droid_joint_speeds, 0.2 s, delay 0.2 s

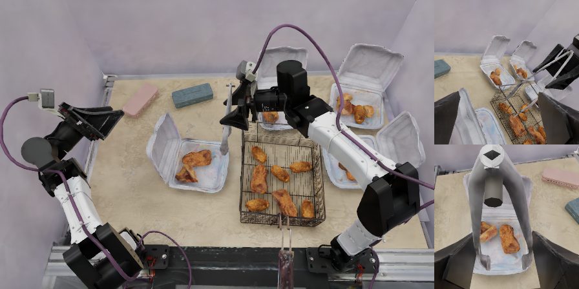R joints 29 92 82 -7 -52 -12, 329 28 321, 11 97 -20, 99 -13 -5, 61. L joints 39 61 43 46 74 -63, 292 317 377, 80 -59 13, -54 -62 57, 87. Camera -157 3 986, 50 6 -87, 3 -100 -5

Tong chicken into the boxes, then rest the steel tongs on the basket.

[-0.20, -0.32, -0.13, -0.28, 0.16, -0.05, 0.34, 0.00, 0.00, 0.00, 0.00, 0.00, 0.00, 0.00]
